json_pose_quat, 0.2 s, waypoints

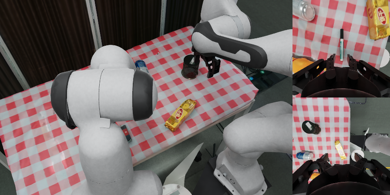R 319 -246 305, -4 -1 -100, -100 -2 4, 85. L 408 17 89, 4 -15 -99, -98 -22 -1, 38. Camera -221 270 1114, 52 -26 -82, -44 -90 0
{"right": {"position": [0.319, -0.246, 0.305], "rotation": [0.015, 0.714, -0.699, -0.012], "gripper": 0.085}, "left": {"position": [0.408, 0.017, 0.089], "rotation": [0.047, 0.777, -0.625, 0.063], "gripper": 0.038}}

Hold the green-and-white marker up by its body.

{"left": {"position": [0.409, 0.007, 0.067], "rotation": [0.053, 0.783, -0.616, 0.065], "gripper": 0.039}}
